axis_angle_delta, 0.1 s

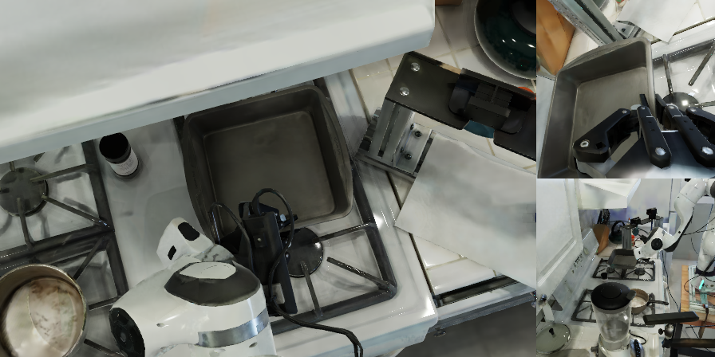R 464 -5 111, 43 -63 -65, -87 -9 -49, 11. Camera 206 51 1236, 28 -3 -96, -17 -99 -2

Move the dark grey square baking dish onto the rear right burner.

position: 5.2 0.6 -1.2; rotation: 0.48 -0.12 0.87 2.9; gripper: 0.0
